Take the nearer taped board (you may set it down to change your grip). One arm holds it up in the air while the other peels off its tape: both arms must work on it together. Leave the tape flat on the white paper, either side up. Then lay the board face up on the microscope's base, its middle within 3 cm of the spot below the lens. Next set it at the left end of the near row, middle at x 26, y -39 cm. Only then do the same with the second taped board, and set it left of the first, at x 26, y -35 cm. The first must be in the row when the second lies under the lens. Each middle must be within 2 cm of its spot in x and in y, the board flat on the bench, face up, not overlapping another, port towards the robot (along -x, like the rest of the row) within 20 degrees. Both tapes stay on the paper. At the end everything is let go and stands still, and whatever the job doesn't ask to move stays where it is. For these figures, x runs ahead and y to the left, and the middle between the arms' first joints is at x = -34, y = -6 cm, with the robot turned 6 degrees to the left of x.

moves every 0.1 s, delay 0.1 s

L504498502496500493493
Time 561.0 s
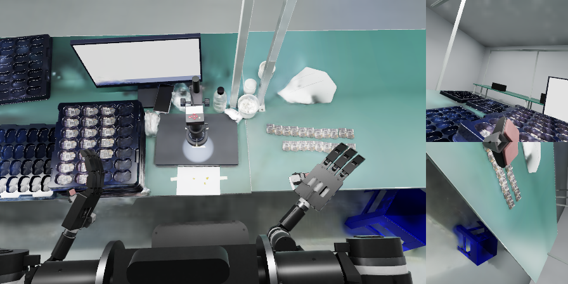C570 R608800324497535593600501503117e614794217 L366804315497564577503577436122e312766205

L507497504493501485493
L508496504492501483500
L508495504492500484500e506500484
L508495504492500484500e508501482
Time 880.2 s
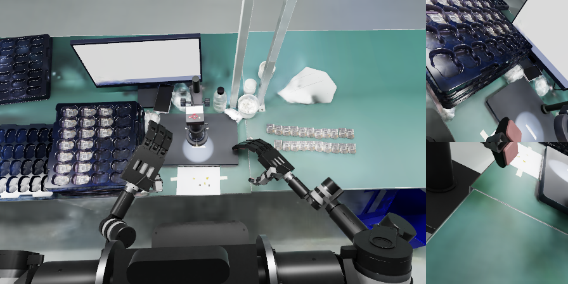C570 R548855339400498494494572569117e646784255 L445803337567570525532504405118e410786201

hold
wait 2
R501501501
R502501502
R501501505501504499500
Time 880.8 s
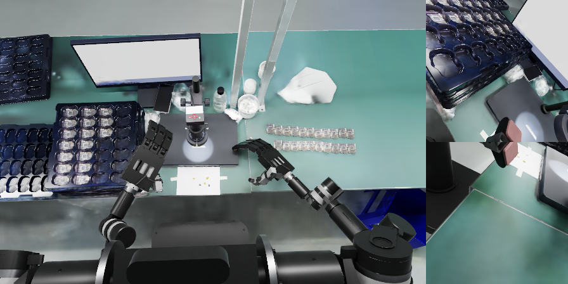C570 R548855339400498494494572569117e646785254 L445803337567570525532504405118e410786201

R499502507501508498500
R495503504501509498500
R494503503501509497500
R493502502501508497500
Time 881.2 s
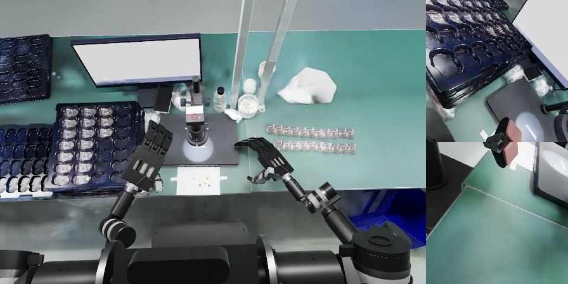C570 R548856341400502505505570571117e641788248 L445803337567570525532504405118e410786201

R495501500501505499500
R496501500500504499500
R496502502501505497500
R495501502501505498500
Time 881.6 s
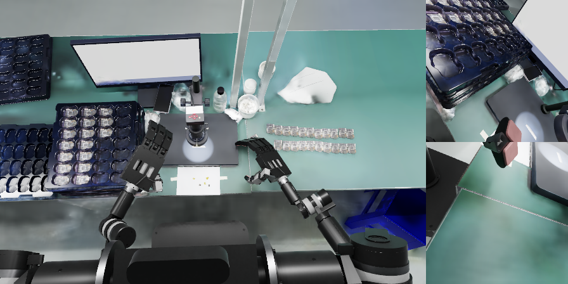C570 R546857342401506514514569571117e633791241 L445803337567570525532504405118e410786201

R495502501500505499500
R496502501500505498500
R497502501501504498500
R497501501501503499500
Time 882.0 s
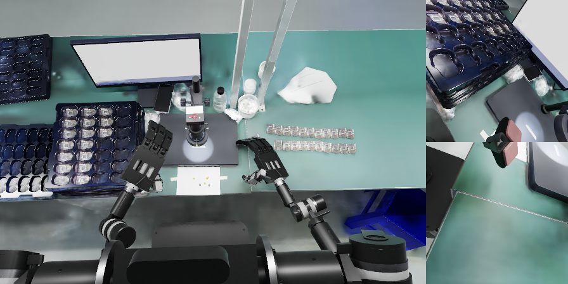C570 R544858343403509521522567571117e626793235 L445803337567570525532504405118e410786201

R498500501
R498500501500502500500
R498501501500503499500
R497501501500503499500
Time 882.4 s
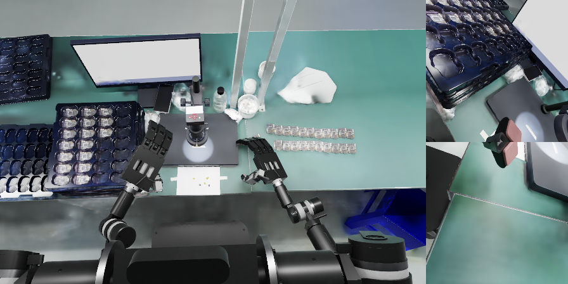C570 R544858343404510524525566571117e621794233 L445803337567570525532504405118e410786201

R498500501500503499500
R498501501
R498501501500503499500
R499500502500503499500e484501493
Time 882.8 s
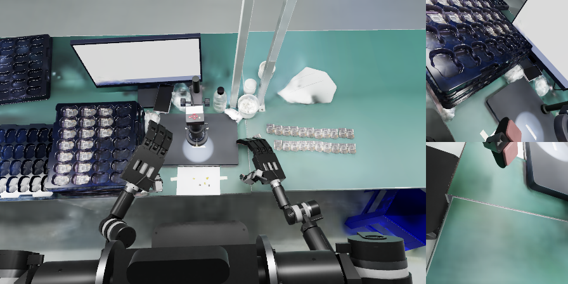C570 R543859344405512528529566570117e617795230 L445803337567570525532504405118e410786201

R497500501500503500500
R498501502501503499500
R498501501500502499500
R498501501500502499500
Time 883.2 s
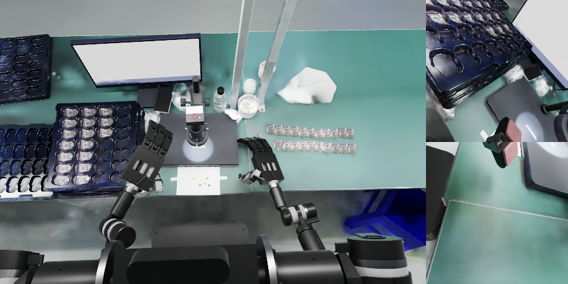C570 R542859344406513532533565569117e610795227 L445803337567570525532504405118e410786201

R498500501500503499500
hold
hold
hold
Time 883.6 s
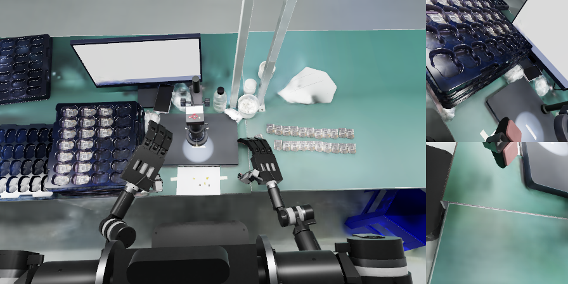C570 R541859345407515535536564568117e607795226 L445803337567570525532504405118e410786201

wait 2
R504498498500496498500
R509495495501492496500
R513496496501493496500
R515499498501495497500
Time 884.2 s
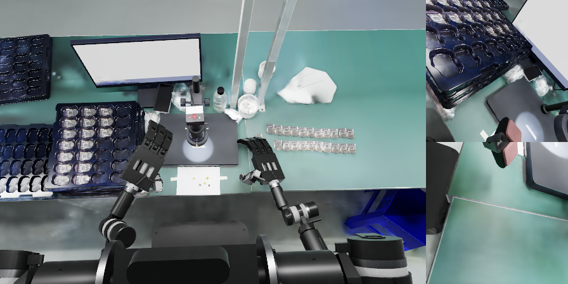C570 R544858343406517528533563570117e614795228 L445803337567570525532504405118e410786201

R515500498501495497500
R514500498501495496500
R512500499501496497500
R512501499501496498500
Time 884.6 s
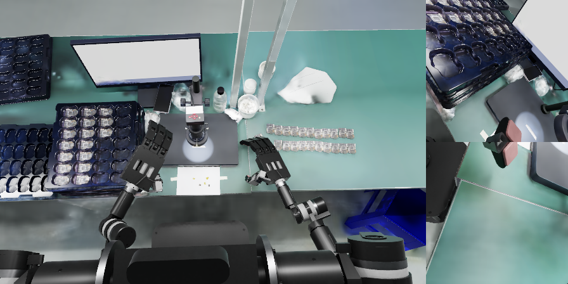C570 R549858343405521522530561574117e625793231 L445803337567570525532504405118e410786201

R514503499501496498500
R514503500500496498500
R512503500500497498500
R512502500501497498500
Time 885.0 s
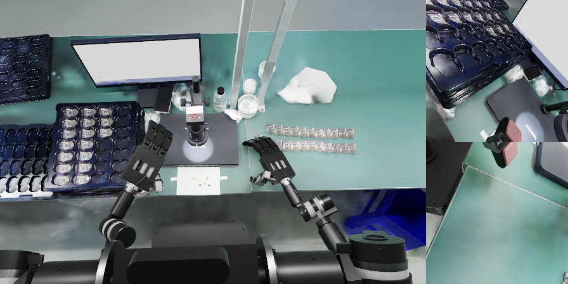C570 R555859342404523516527559576117e633791234 L445803337567570525532504405118e410786201

R508502499
R504504500
R501506500
R499504497
